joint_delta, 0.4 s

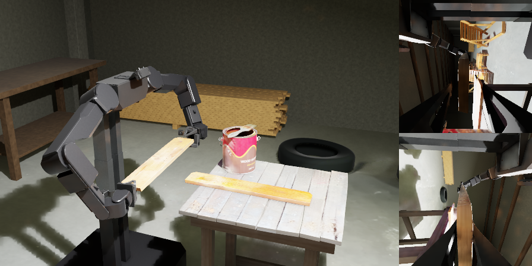R joints -33 70 100 -89 28 -63 -64, 292 -258 101, -17 98 6, 0 -6 100, 20. L joints 27 -73 -90 90 -29 58 67, 293 275 102, -17 -99 -1, -1 1 -100, 59. Torso joints 60. Base. Camera 1117 -1585 888, -35 87 -34, 93 37 0

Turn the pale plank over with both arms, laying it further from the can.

R500500500500500500500480 L500503501514473490469501 B500500500
